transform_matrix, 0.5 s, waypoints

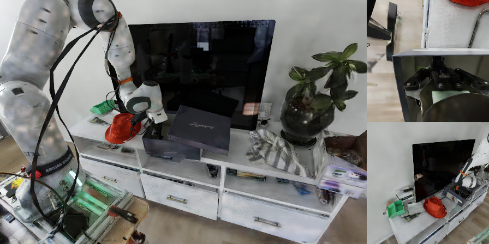R 462 -61 53, 5 8 -100, 96 28 7, 33. Camera -167 -636 695, 71 45 -54, 50 -86 -6
matrix: -0.282 0.958 0.050 0.462 0.958 0.278 0.075 -0.061 0.058 0.069 -0.996 0.053; gripper: 0.033

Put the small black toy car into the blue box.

matrix: -0.288 0.956 0.062 0.471 0.956 0.283 0.071 -0.061 0.051 0.080 -0.996 0.027; gripper: 0.000
